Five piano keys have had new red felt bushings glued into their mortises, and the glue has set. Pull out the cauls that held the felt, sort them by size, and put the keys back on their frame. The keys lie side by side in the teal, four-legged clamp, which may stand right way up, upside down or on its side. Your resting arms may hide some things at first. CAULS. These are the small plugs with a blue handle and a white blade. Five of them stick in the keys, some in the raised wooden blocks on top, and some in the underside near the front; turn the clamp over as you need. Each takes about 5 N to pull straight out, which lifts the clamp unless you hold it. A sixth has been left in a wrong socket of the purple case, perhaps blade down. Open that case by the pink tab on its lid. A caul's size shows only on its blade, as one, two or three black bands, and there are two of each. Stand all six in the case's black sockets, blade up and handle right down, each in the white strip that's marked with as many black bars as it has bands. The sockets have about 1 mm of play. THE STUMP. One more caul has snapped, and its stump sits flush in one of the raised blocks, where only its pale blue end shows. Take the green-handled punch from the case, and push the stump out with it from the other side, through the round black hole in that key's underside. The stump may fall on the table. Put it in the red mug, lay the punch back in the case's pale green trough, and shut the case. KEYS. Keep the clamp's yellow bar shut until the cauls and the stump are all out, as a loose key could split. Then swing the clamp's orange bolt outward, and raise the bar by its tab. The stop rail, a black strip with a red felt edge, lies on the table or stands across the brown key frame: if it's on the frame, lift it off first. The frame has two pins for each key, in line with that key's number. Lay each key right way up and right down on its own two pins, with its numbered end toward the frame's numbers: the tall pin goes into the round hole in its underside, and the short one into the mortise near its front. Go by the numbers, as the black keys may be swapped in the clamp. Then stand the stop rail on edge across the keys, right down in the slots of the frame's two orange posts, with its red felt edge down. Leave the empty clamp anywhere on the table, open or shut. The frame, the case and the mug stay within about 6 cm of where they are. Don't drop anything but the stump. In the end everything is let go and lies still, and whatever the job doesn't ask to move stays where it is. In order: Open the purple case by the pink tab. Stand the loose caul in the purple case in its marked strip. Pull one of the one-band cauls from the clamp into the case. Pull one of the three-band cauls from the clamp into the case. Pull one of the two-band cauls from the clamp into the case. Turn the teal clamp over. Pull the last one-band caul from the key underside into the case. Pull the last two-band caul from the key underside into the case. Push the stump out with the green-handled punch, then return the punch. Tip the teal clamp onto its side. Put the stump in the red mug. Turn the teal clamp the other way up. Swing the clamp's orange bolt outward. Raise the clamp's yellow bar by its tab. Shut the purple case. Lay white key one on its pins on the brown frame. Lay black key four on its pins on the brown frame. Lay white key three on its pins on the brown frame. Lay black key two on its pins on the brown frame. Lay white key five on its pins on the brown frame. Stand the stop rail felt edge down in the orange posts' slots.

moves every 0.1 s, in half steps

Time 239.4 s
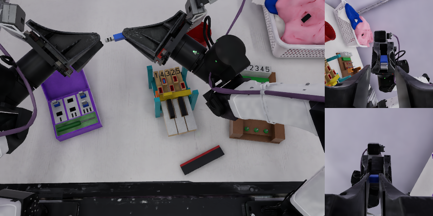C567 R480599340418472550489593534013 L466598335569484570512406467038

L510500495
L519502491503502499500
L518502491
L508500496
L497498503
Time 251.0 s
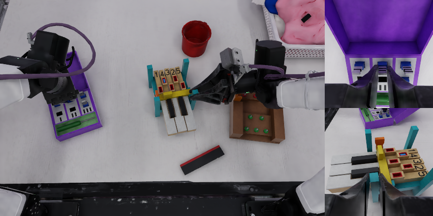C567 R516647328401509494494501600013 L432661333483590540593501537013

R490436493499510456490
R488424490502512440490
R486430485505514430490
R487438481506514427490
R488448484506514427490
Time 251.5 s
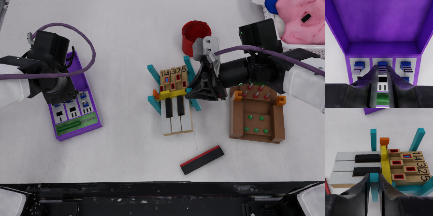C567 R512639325409542498500505600012 L432661333483590540593501537013

R491450489504514426490
R495458494502518425490
R496464499502520425490
R491476508502522427490
R488484511502522427490
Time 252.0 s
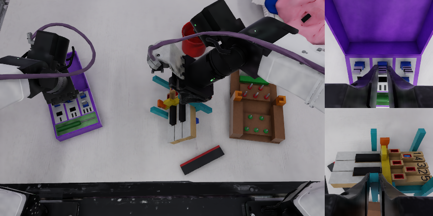C567 R507636319444583499507506600012 L432661333483590540593501537013

R491488514503522430490
R496490513501524429490
R500498513499522429490
R503502509499522429490
R508506507498520432490
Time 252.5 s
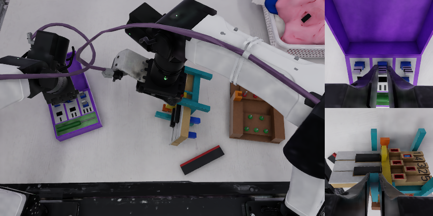C567 R502640320481598498516505599012 L432661333483590540593501537013

R515506500497520436490
R525490500500516454490
R534476498501512469490
R539466495503508482490
R532460499505504489490
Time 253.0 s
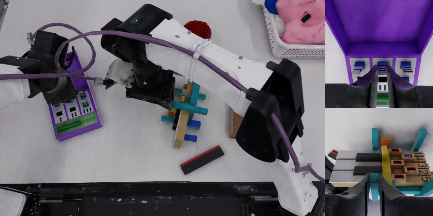C567 R501646319506600494524504597012 L432661333483590540593501537013

R521462507506502494490
R518464508508502494490
R517466507508502496490
R515478505505500497490
R510484501
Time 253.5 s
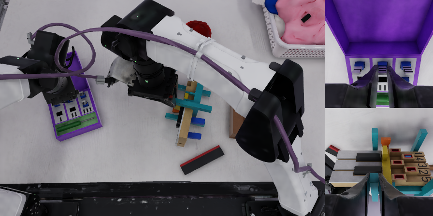C567 R503643320510599496525501597012 L432661333483590540593501537013

R504486501
R499486502
R499488502
R497488501
R497490501
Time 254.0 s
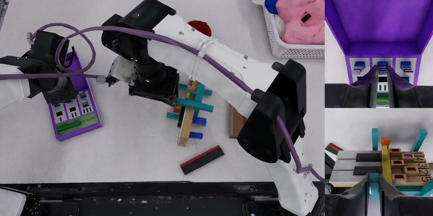C567 R503641320509600497525500597012 L432661333483590540593501537013

R497496501
hold
R497506501
R497506501
R497506501
R497506501
R497506501
R497506501
R497506501
R497506501
R498516499499502497490
R498524499
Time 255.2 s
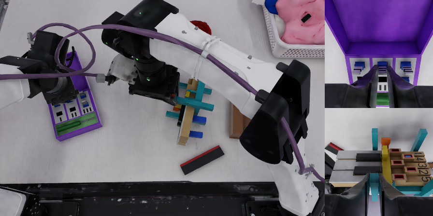C567 R503640320508600498524500597012 L432661333483590540593501537013

R499530497
R503536497497502495490
R506538495495502494490
R506534495495502494490
R506534495497502495490
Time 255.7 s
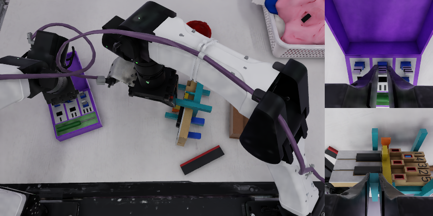C567 R503644320508600498524500597012 L432661333483590540593501537013

R504534495497502495490
R506530494495502494490
R506520495
R506518495
R506516494497502497490
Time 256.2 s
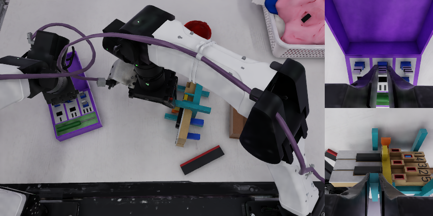C567 R502646320508600498524500597012 L432661333483590540593501537013

R506516494497502495490
R506516494495502494490
R506512494
R506510495
R506510495
R504510495
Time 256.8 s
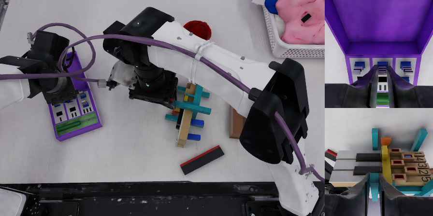C567 R503647320509600498524500597012 L432661333483590540593501537013

R504508495
R503508497
R503504497
R503502497
hold
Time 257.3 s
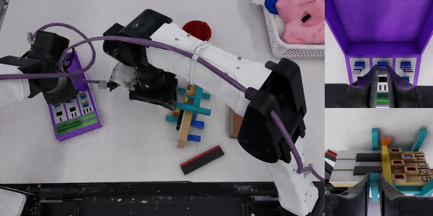C567 R503648320510599497525501597012 L432661333483590540593501537013

hold
hold
hold
hold
hold
hold
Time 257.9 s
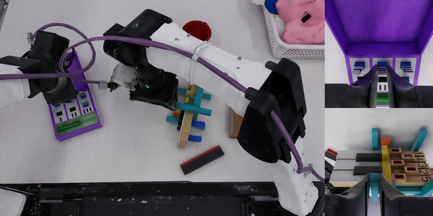C567 R503648319511599496525501597012 L432661333483590540593501537013

R500498500501500503525 L500498500500500500515
R499498502501500503525 L500498500500500500515
R497500501501500503523 L500498500500500500514
R492498504 L497502491
R490500505503500505500 L497504484493500502500
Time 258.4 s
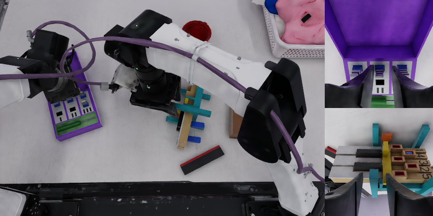C567 R505648319513599495525501597035 L432661335483589543593500537027

R490500505503500505500 L497504484493500502500
R490498505502500507500 L497504484493500502500
R488484505502500507500 L496482486493500502500
R488468505 L497458489
R488444505505500512500 L507426498504518501517
R486422506507500519500 L517392512517536499517
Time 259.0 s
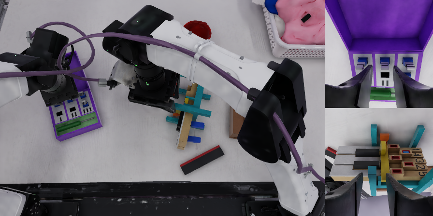C567 R503645320510599498525500597035 L431658332482590539594503535037

R506436495510500541500 L529372520534566498512
R524448489514500563500 L545370518541592496500
R542462486521500588500 L551386518541598496500
R528466505531498610500 L551406518539596497500
R504476520539496623500 L543442518526570498500
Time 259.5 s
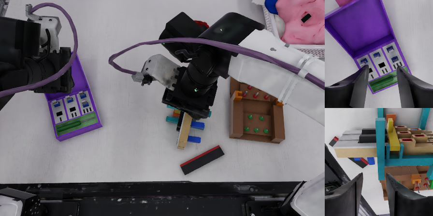C567 R517638313482598503530503595035 L436639333504580559600500494043

R490480526542490628500 L529468515517546499500
R485476529544488629500 L521480515511526497500
R485462527547484630500 L516482516510516495500
R488448524550482629500 L514482515510510495500
R495436515554480628500 L512482516509506492500
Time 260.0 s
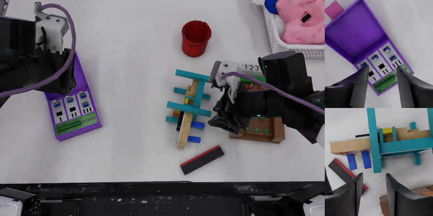C567 R528643312422557525536508593035 L439637333514578561597501476043

R495428511552478615500 L510484516508504494500
R497424503552476602500 L507486513506502495500
R491422501544476574500 L504488508505500497500
R494432498536478553500 L503490505
R495446494529480536500 L501492504
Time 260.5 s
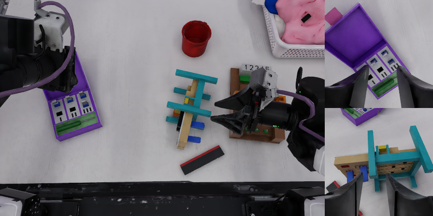C567 R529639313406514530531509595035 L440636335516576562597500475043

R495452494524484522500 L499494502
R492458498522486511500 L499494502
R495474496513490506500 L499494502
R497488497508492502500 L499494502
R499492497506494502500 L499494502
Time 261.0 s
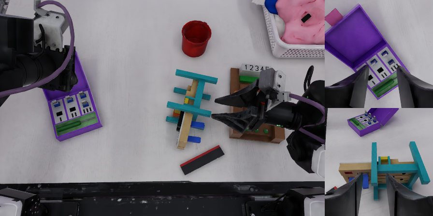C567 R528634313404505526526502596035 L440635335517576563597500475043

R498496499504496501500
hold
hold
hold
hold
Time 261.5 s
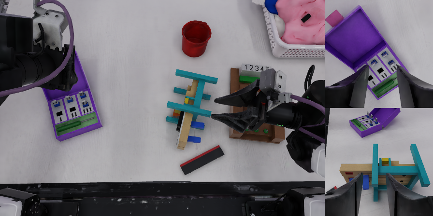C567 R528633313403504524525501597035 L440635335517576563597500475043

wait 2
R492516504
R486530504501502503500
R484534503
R480530502
R481510507512502502500
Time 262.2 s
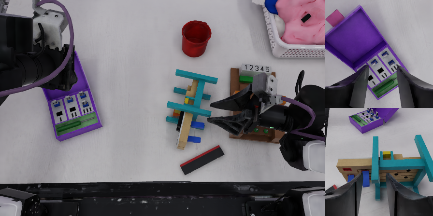C567 R526640313403504524524505597035 L440635335516576563597500475043

R481506509512502502500
R486508506508504500500
R488508505506504500500
R488508505506504500500
R487512502
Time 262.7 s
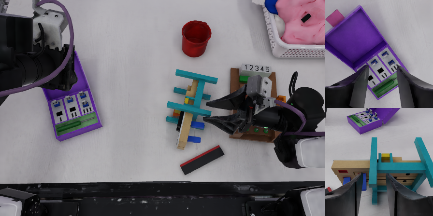C567 R524642314403503524524502597035 L440635335516576563597500475043

R485516502
R487510500
R491502501
R496498501
R496498499
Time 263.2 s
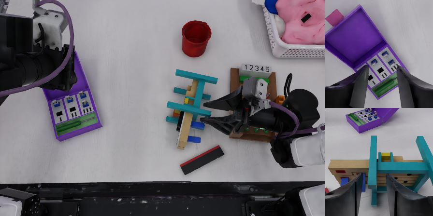C567 R523644315403503525525501597035 L440635335516576563597500475043

R496500499
R497502497
R496502499
hold
hold
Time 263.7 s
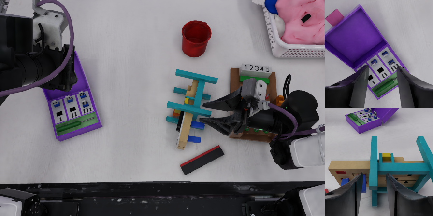C567 R523644314403503525525500597035 L440635335516576563597500475043

hold
hold
hold
hold
R499500497500498500464
R499500497500498500464
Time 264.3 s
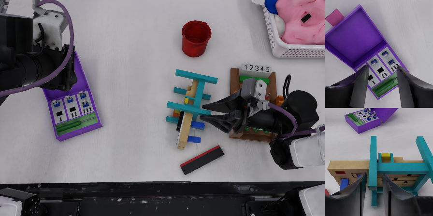C567 R523644315403503526526500597024 L440635335516576563597500475043

R499500497500498500477
R500500500500500500489
R500500500500500500489
R500500500500500500489
R494478505495498488490
R490458512491496476490
R480444517486492458490
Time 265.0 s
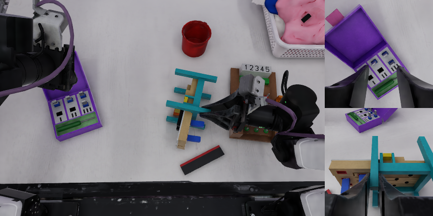C567 R521641315403508525525502597012 L440635335516576563597500475043

R473440525485490441490
R468454528485488426490
R468462521484486416490
R469466513486482410490
R474472511489482408490
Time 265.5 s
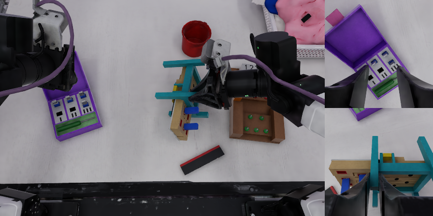C567 R512632321412546515519504598012 L440635335516576563597500475043

R483492507490482411490
R495506503491486414490
R499510504494486419490
R493500510499486422490
R491496514502484425490
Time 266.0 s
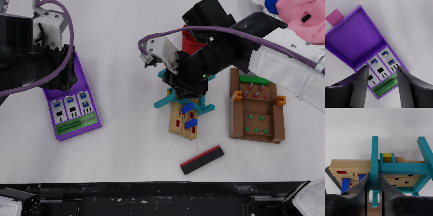C567 R505637323447585501510505599012 L440635335516576563597500475043

R493498517502486425490
R500508515503486423490
R505516510503486423490
R515516505504488426490
R523512501503490430490
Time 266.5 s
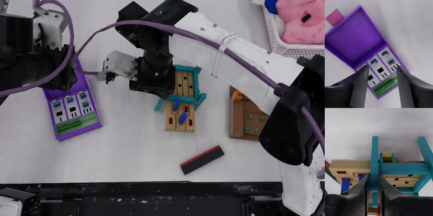C567 R496645326486599497500503600012 L440635335516576563597500475044

R534492498503494449490
R542476499504500466490
R549464497503502478490
R543460497502504486490
R537460503504502489490
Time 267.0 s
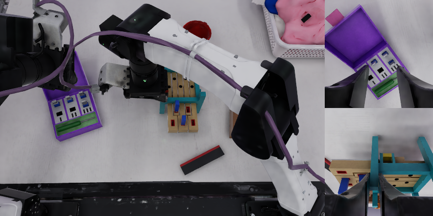C567 R497648325501600497498503600012 L440635335516576563597500475044

R532460506505502491490
R529464503504502493490
R525472501502502494490
R520480498
R513482500
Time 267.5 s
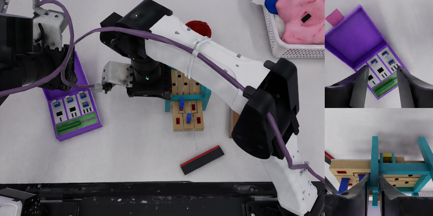C567 R500645325505600498498502600012 L440635335516576563597500475044

R506484502
R499486502
R497488501
R496490501
R496494501
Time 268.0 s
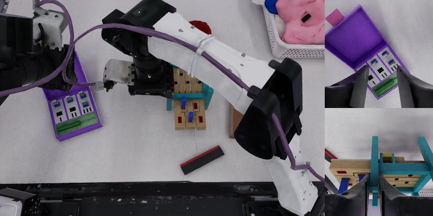C567 R501643326505600499499502600012 L440635335516576563597500475044

hold
R496504499
R498504499
R498504499
R498504499
R498504499
R498504499
R498504499
R498504499
R498504499
R498514499
R498522499
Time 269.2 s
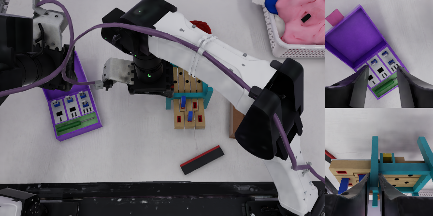C567 R501643326504600499499501600012 L440635335516576563597500475044

R499530497
R501530496
R501526496
R499522497
R499520497
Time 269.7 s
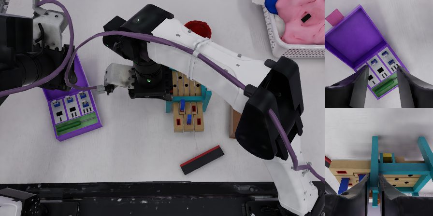C567 R501649326505600499499501600012 L440635335516576563597500475044

R501516498500500500490
R501512498
R501506496
R503504497
R504504495
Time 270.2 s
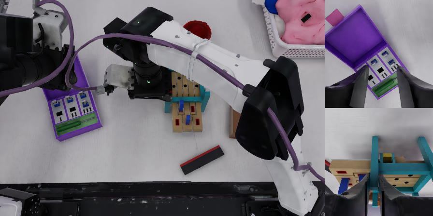C567 R500650326504600499499501600012 L440635335516576563597500475044

R504504495
R504504495
R503502497
hold
hold
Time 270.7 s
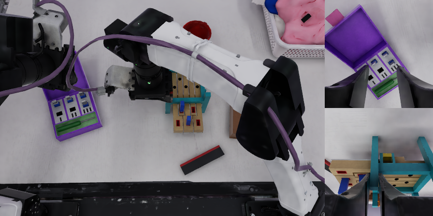C567 R500650326504600499499501600012 L440635335516576563597500475044

hold
hold
R501500498499500497525
R501500498499500497525
R501500498498500499523
R494504500
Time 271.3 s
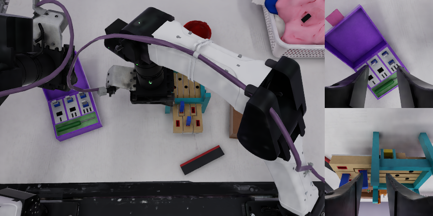C567 R502649325506600499499501600035 L440635335516576563597500475044

R491508501
R491508501
R491508501
R493508502
R494508500
R494510500
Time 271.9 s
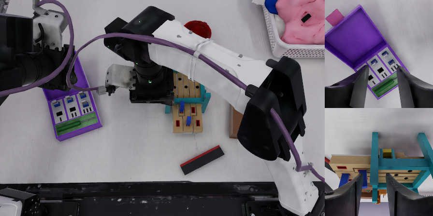C567 R501649326505600500499500600035 L440635335516576563597500475044

R496510499
R496496499
R498482499
R496458499498498506500 L533504508500520500500
R499442496496498511500 L564506516500538500500
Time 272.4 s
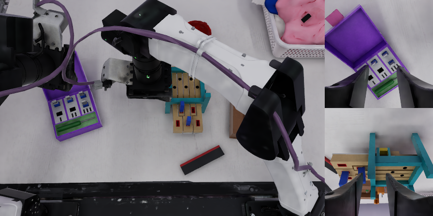C567 R499644327501600501499499600035 L440635335517576563596500473044

R524462470495498530492 L611510528500566500500
R543476450497498549492 L649512538501588498500
R563484432500498573494 L670510545503602499500
R500500500500500500500 L500500500500500500500
R500500500500500500500 L500500500500500500500
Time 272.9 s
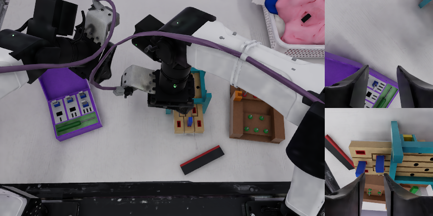C567 R507642320490599494501506600028 L459637341537578550581499441044

R468480534508498494500 L471498487500486500500
R500510500500498492500
R517510484497498489500 L507514498
R512510487499498491500 L507512498
R510510488499498491500 L507512498
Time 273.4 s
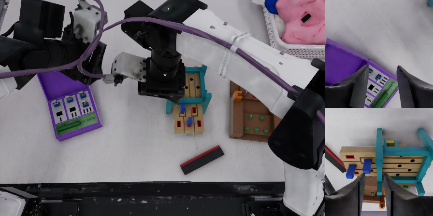C567 R504641324490599497501503600028 L456636340535577553584500445044

R510510488499498491500 L507512498
R510510488498498493500 L506508500
R507510492498500493500 L504504499
R506506495
hold
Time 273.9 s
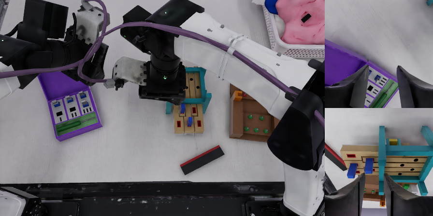C567 R505642322493600497501503600028 L457637340535578552583500444044

hold
hold
hold
R512504483500498519500 L528506505498518499500
R524506463501498538500 L557508512498534499500
R539502441503496564500 L602510521500562500500
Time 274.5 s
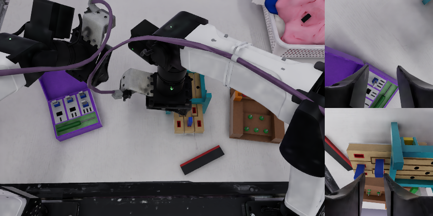C567 R511647316492599492501508600028 L461639341539579548579498439044

R527474446512496590500 L634502533504582499500
R509466463515496593500 L650494536508594496500
R491472474514492584500 L653496533506600495500
R468482503513490560500 L646502523503602497500
R462486513510490541500 L639504516503602499500
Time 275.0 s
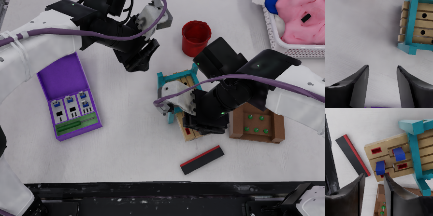C567 R519646305456590496500505600028 L490641351559577524537500407044

R462482522510492528500 L609504500500588500500
R469484518508494521500 L581504488497572501500
R479488514505494516500 L537500476494548500500
R482488511503496516500 L508496473494530500500
R486490510505496512500 L494494473492518500500
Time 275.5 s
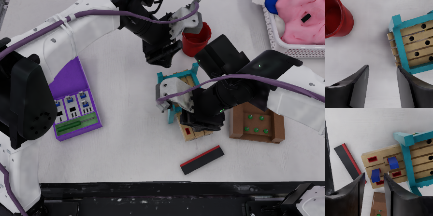C567 R516644307449586496497503600028 L504643353564577504505501400044

R491492508503498509500 L492492479494512500500
R497494503 L495490484494508498500
R499494502 L495490488496506499500
R502496501 L498490493
L497492495
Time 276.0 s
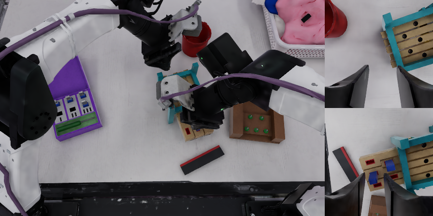C567 R515644307446584497496501600028 L504642351564577500501499400044

L498494499
hold
hold
hold
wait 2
R511498497500482500500 L483502480501474498500
